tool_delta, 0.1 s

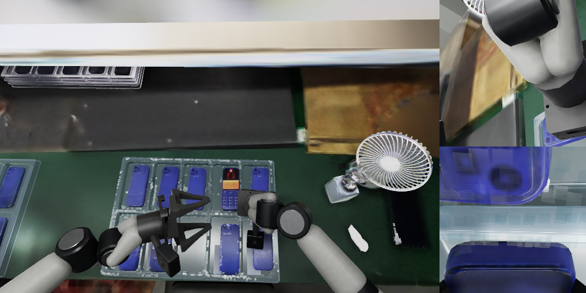R 88 749 153, 14 93 33, -99 11 13, 51. L -48 557 85, 95 21 25, -1 79 -62, 71. Camera 772, -3 92 39, 100 3 0

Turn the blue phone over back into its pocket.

R502499504500501500490 L500500500500500500501
